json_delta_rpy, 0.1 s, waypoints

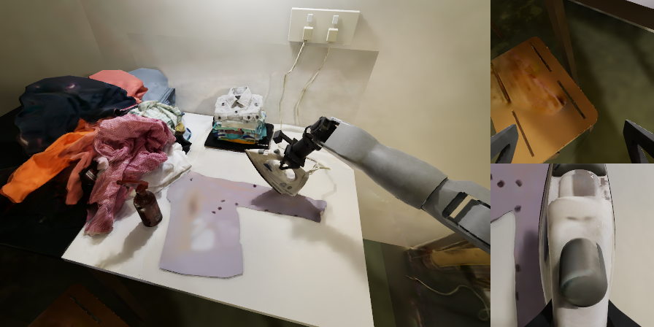R 680 -411 153, 40 37 -84, 69 -73 1, 24. L 403 269 15, 78 4 -63, -5 -99 -13, 89. Base. Head -29 43. Camera 176 26 759, 64 -36 -68, -48 -88 0

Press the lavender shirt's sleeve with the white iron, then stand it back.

{"right": {"position": {"x": -14.5, "y": -26.3, "z": 0.0}, "rotation": {"roll": 5.7, "pitch": -6.1, "yaw": -9.1}, "grip": 0.00}, "left": {"position": {"x": -0.2, "y": 0.1, "z": 0.4}, "rotation": {"roll": -0.2, "pitch": 0.2, "yaw": 0.1}}, "head": {"pan": 0.1, "tilt": 0.0}}
